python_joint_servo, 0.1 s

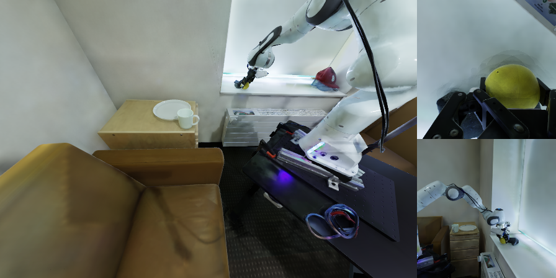R joints -36 54 5 -84 5 152 -33, 659 -392 252, 24 -2 -97, 11 99 1, 66. Camera 105 628 682, 48 -50 -72, -69 -73 5
arm.servo_j([-0.635, 0.947, 0.094, -1.469, 0.086, 2.644, -0.578])
arm.gripper.move(0.066)

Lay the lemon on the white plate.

arm.servo_j([-0.629, 0.951, 0.089, -1.473, 0.085, 2.671, -0.558])
arm.gripper.move(0.025)
